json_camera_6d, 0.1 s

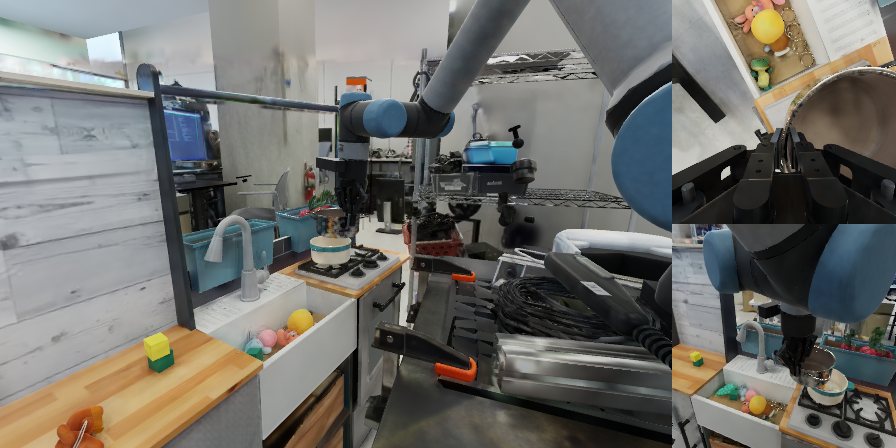R 36 -11 845, -4 96 28, -52 -26 81, 7. Camera 373, 0 -97 -23
{"arm": {"position": [0.036, -0.011, 0.845], "rotation": [-0.851, 0.120, -0.511, -0.524, -0.259, 0.811], "gripper": 0.007}}

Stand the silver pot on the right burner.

{"arm": {"position": [0.076, -0.057, 0.946], "rotation": [-0.781, 0.139, -0.609, -0.623, -0.248, 0.742], "gripper": 0.000}}
